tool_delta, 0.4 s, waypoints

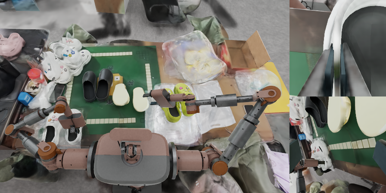R 43 955 521, -72 63 29, 59 77 -24, 77. L -431 1142 359, 10 92 -37, -99 6 -12, 5. Camera 1900, 2 87 49, 100 -2 0

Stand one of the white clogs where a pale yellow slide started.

R500500500500500500501 L515441469497500507495
